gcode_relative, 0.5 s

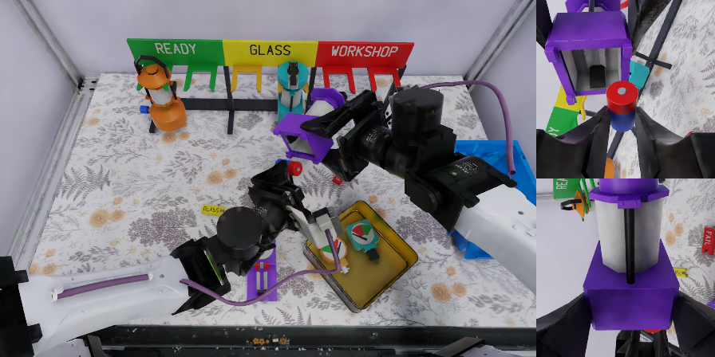R 363 -78 245, 71 53 -46, -24 -43 -87, 68. L 316 -28 208, 81 -58 -7, -34 -37 -86, 25. Camera 14 7 708, 50 0 -87, 1 -100 1

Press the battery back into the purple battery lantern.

T1 G91 G1 X0.0 Y0.0 Z0.0 A0.0 B0.0 C0.0 S27.7
T2 G91 G1 X8.9 Y-8.2 Z3.2 A0.3 B-2.2 C-0.1 S0.0
